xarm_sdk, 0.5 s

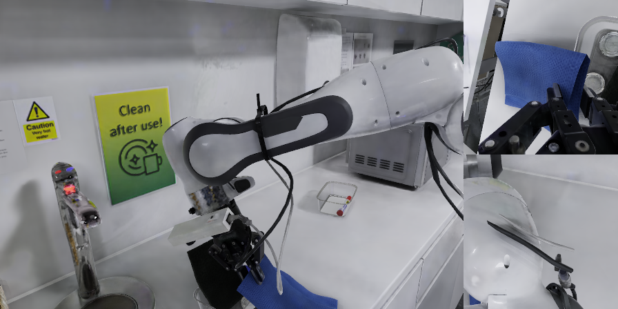R 519 286 83, -42 -19 -89, 80 38 -46, 25. Camera 120 637 516, 75 -58 -30, -62 -78 -4
arm.set_servo_cartesian([518.5, 285.5, 83.4, -152.5, -0.2, 115.3])
arm.set_gripper_position(239)

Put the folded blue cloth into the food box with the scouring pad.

arm.set_servo_cartesian([516.0, 286.0, 107.5, -152.3, 0.4, 115.1])
arm.set_gripper_position(4)
